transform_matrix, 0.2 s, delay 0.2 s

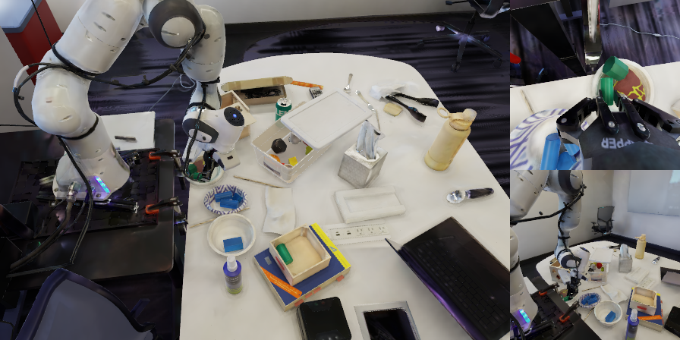R 288 99 28, -37 13 -92, 27 96 2, 29. Camera 353 -753 1087, 9 62 -78, 99 -14 0
matrix: -0.888 0.275 -0.369 0.288 0.245 0.961 0.126 0.099 0.389 0.022 -0.921 0.028; gripper: 0.029

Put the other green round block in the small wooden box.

matrix: -0.889 0.270 -0.370 0.287 0.243 0.963 0.120 0.100 0.389 0.017 -0.921 0.028; gripper: 0.000
